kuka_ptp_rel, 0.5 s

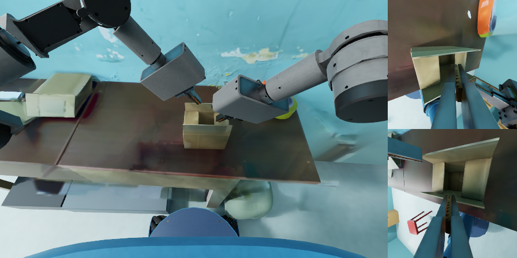R joints 26 64 -105 -86 -63 -98, 419 -73 178, 26 45 -85, 5 -89 -45, 0. L joints -26 91 -54 -123 70 -53, 483 -11 182, 0 -58 -82, -1 -82 58, 0. Base. Head 0 57. Camera 148 0 545, 54 0 -84, 0 -100 0

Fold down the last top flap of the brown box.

R: PTP_REL {A1 0.33, A2 0.12, A3 -5.70, A4 -4.20, A5 1.94, A6 7.92}
L: PTP_REL {A1 1.49, A2 7.50, A3 15.75, A4 -4.17, A5 1.69, A6 9.38}
